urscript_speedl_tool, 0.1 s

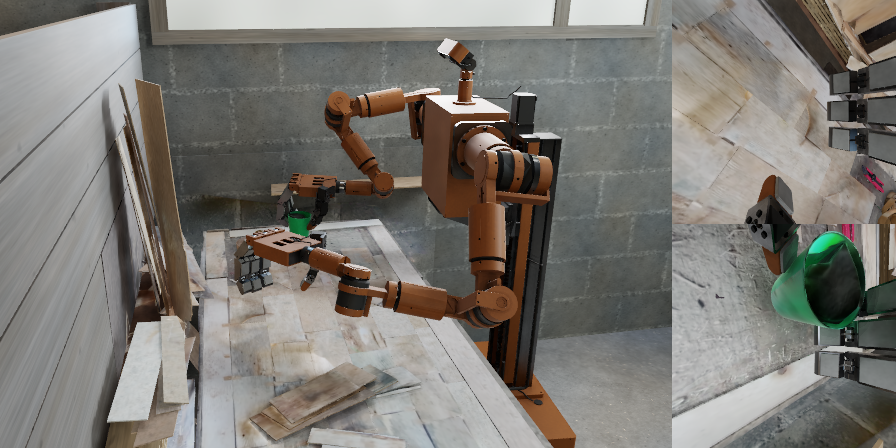R -113 776 2127, 4 99 -9, 58 -10 -81, 49, tips -129 -48 137, -166 -119 127, -126 -135 128, -101 -159 117. L -122 732 1542, 14 99 -2, -99 14 -8, 78, tips -133 51 135, -170 140 127, -146 168 126, -118 191 115. Camera 851, 0 34 94, 100 0 0

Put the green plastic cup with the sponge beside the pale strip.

speedl(in_tool([0.002, -0.002, 0.057, 0.00, 0.00, 0.00]), a=5) # right
rq_move(148) # right
set_thumb([0.000, 0.000, 0.000]) # right
set_index([0.000, 0.000, 0.000]) # right
set_middle([0.000, 0.000, 0.000]) # right
set_ring([0.000, 0.000, 0.000]) # right
speedl(in_tool([0.000, 0.000, 0.000, 0.00, 0.00, 0.00]), a=5) # left
rq_move(94) # left
set_thumb([0.000, 0.000, 0.000]) # left
set_index([0.000, 0.000, 0.000]) # left
set_middle([0.000, 0.000, 0.000]) # left
set_ring([0.000, 0.000, 0.000]) # left
